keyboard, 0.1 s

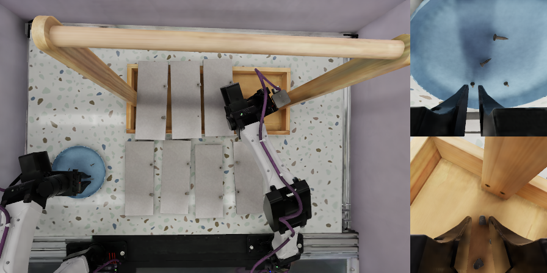R 256 867 122, 77 50 39, 46 -2 -89, 23. L -350 874 -137, 1 100 -2, 3 2 100, 15. Camera 900, 5 100 1, 100 -5 0

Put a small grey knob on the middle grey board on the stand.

R> d1 f2 x1 L> f1 x1
